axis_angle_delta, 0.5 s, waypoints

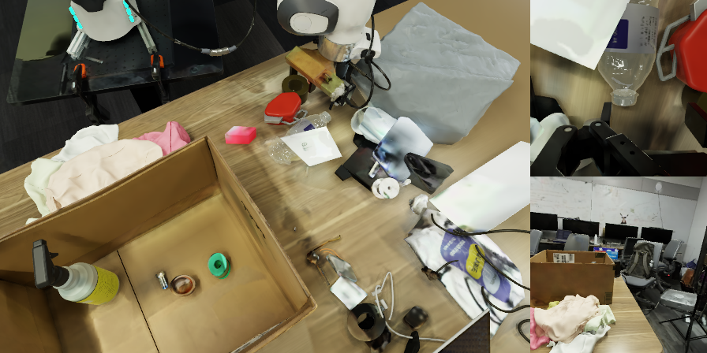R 384 562 105, -2 -4 -100, -83 -55 4, 66. Camera 931 320 797, -45 8 -89, 17 99 0

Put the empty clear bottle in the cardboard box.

position: 1.1 1.8 -0.5; rotation: 0.89 -0.42 -0.19 2.1; gripper: 6.6
